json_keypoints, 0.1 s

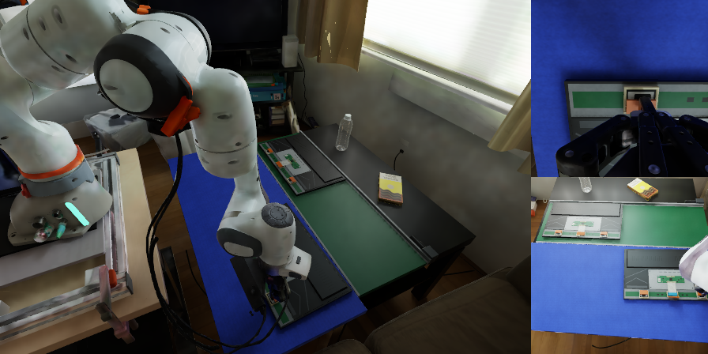R 416 -288 59, -1 0 -100, -3 100 0, 0. Camera 236 -642 856, 30 69 -66, 92 -40 0
{"arm": {"points": [418.1, -287.1, 179.3, 416.6, -297.6, 59.4, 416.0, -277.6, 59.3]}}

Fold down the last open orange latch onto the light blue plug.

{"arm": {"points": [397.5, -253.1, 207.1, 397.7, -263.5, 87.1, 396.7, -243.3, 87.1]}}
